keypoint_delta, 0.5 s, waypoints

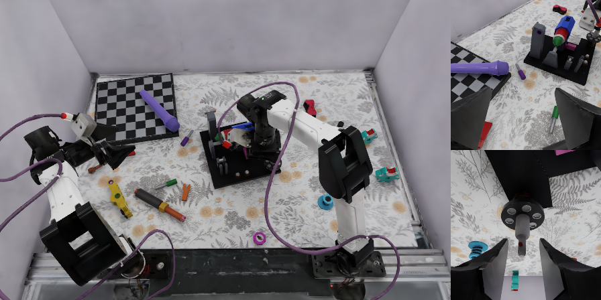R 133 866 500, 2 100 -1, 1 1 100, 38. L -301 726 479, 75 9 66, 66 -1 -75, 80. Camera 963, -2 86 51, 100 2 0

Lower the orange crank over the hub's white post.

R501485497498499496499499505 L501501500497498503503499496
